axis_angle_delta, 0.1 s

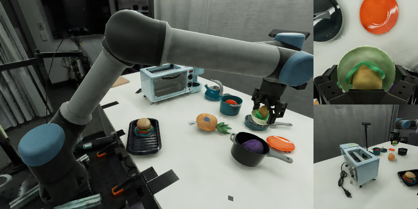R 742 -256 141, 0 0 -100, -46 -89 0, 79. Camera 121 -479 512, 44 75 -50, 85 -53 -5

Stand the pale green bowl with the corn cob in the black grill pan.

position: -4.2 3.3 1.5; rotation: 0.00 0.00 -1.00 13.3; gripper: 3.9
